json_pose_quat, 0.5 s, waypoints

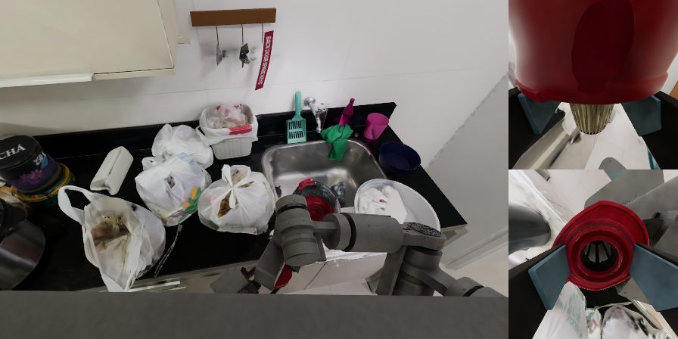R 277 -63 391, 1 1 -100, -87 49 0, 58. L 273 -58 322, 63 -78 -4, -78 -63 -1, 61. Base. Camera 70 -1 1014, 64 -1 -77, 1 -100 1
{"right": {"position": [0.277, -0.063, 0.391], "rotation": [0.004, -0.505, 0.863, 0.002], "gripper": 0.058}, "left": {"position": [0.273, -0.058, 0.322], "rotation": [0.295, 0.649, -0.312, 0.628], "gripper": 0.061}, "base": [0.000, 0.000, 0.000]}

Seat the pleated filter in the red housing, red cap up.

{"right": {"rotation": [0.003, -0.506, 0.863, 0.002], "gripper": 0.051}, "left": {"position": [0.272, -0.055, 0.323], "rotation": [0.296, 0.650, -0.310, 0.627], "gripper": 0.072}}
